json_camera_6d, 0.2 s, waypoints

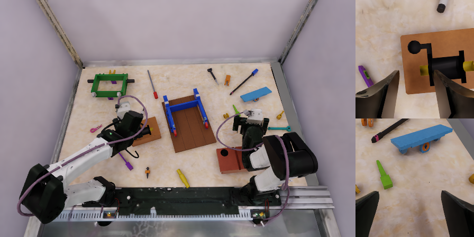R 329 1 991, 23 -77 60, 96 10 -24, 86. L -207 53 960, -15 -30 94, 97 -22 8, 49. Camera 945, -3 -49 -87
{"right": {"position": [0.329, 0.001, 0.991], "rotation": [-0.126, -0.631, -0.765, 0.964, 0.102, -0.244], "gripper": 0.086}, "left": {"position": [-0.207, 0.053, 0.960], "rotation": [-0.180, -0.928, -0.327, 0.972, -0.218, 0.084], "gripper": 0.049}}

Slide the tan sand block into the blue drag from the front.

{"right": {"position": [0.329, 0.001, 0.991], "rotation": [-0.126, -0.631, -0.765, 0.964, 0.102, -0.244], "gripper": 0.086}, "left": {"position": [-0.203, 0.060, 0.953], "rotation": [-0.240, -0.931, -0.274, 0.952, -0.280, 0.119], "gripper": 0.049}}
